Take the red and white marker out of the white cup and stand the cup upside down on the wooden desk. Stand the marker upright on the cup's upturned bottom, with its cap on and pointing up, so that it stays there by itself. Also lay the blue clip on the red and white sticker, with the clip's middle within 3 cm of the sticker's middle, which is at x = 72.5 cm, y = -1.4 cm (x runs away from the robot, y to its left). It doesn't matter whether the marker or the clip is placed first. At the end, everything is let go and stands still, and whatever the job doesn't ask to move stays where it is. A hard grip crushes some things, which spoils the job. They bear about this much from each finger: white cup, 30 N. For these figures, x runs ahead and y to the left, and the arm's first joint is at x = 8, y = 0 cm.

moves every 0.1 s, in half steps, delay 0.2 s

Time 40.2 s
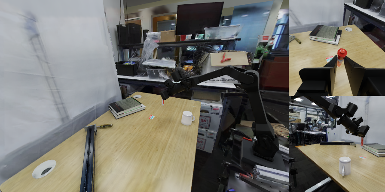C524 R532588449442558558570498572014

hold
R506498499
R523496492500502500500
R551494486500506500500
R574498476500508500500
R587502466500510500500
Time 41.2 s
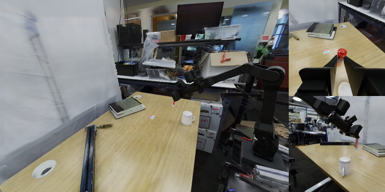C524 R556588440447558562576499565014

R576524455500508500500
R559522465500506500500
R536514477
R513504491
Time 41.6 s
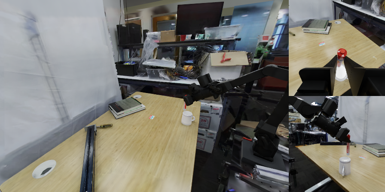C524 R570591432451558565579499561014

hold
hold
hold
hold
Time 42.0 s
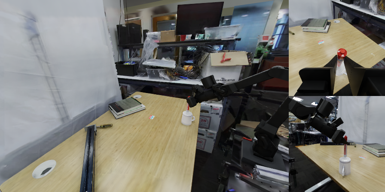C524 R573592430451558566580499560014

R500504500
R500506500
R500510500
R500510500
R500510500
R500510498
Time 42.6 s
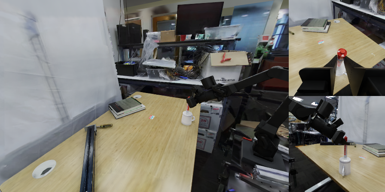C524 R573593430451557566580499560014

R500510498
R502512500
R502510500
R500512500
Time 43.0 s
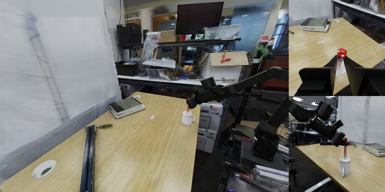C524 R573595430451557566580499561014

R498512498
R500500500500500500500
R500500500
R500504500
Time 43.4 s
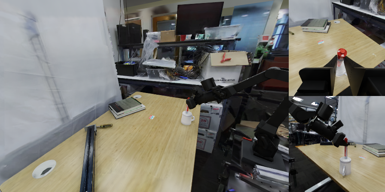C524 R573595430450556566580499561014

hold
R500502500500500500527
R500504498500500500527
R500504498500500500517
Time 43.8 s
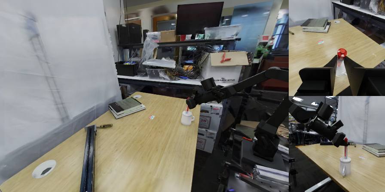C524 R573595430450556566580499561022

hold
hold
hold
hold
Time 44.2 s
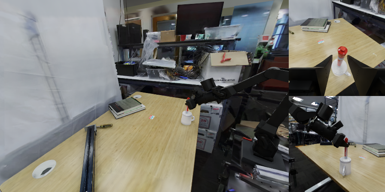C524 R573596430450556566579499561039

hold
R507482491
R513466483
R518446474500500500509
R523438468500500500509
R524438470500500500508
R520446472
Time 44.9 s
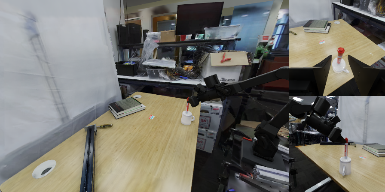C524 R576587425450556566579499561050

R511468485
R504490496
hold
hold
